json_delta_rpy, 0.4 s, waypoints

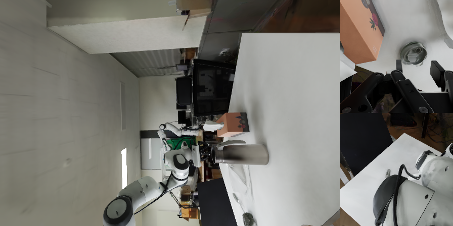R 754 166 178, 36 14 -92, -53 84 -8, 42. Camera 95 -612 385, 82 57 8, 5 7 -100

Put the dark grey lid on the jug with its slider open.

{"arm": {"position": {"x": 97.4, "y": 75.8, "z": -106.0}, "rotation": {"roll": 12.5, "pitch": -12.2, "yaw": -7.1}}}
